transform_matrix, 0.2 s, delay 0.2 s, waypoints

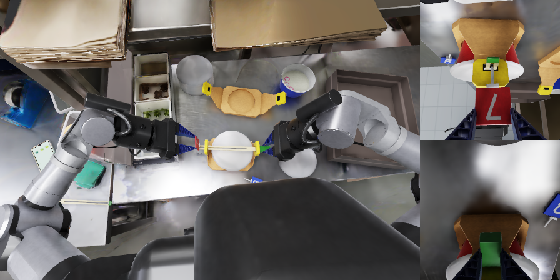R 297 -177 143, 4 27 -96, -99 14 -1, 20. L 330 65 196, -5 -75 -66, 100 -6 -1, 37. Camera 136 33 819, 30 -3 -95, -11 -99 0
right matrix: -0.133 -0.990 0.045 0.297 -0.953 0.140 0.270 -0.177 -0.274 -0.007 -0.962 0.143; gripper: 0.020
left matrix: 0.027 0.998 -0.050 0.330 0.659 -0.055 -0.750 0.065 -0.751 -0.013 -0.660 0.196; gripper: 0.037

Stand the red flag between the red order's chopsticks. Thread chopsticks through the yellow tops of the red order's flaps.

right matrix: -0.133 -0.990 0.045 0.297 -0.952 0.140 0.271 -0.177 -0.274 -0.007 -0.962 0.143; gripper: 0.000
left matrix: 0.022 0.999 -0.041 0.330 0.657 -0.045 -0.752 0.065 -0.753 -0.010 -0.658 0.189; gripper: 0.024
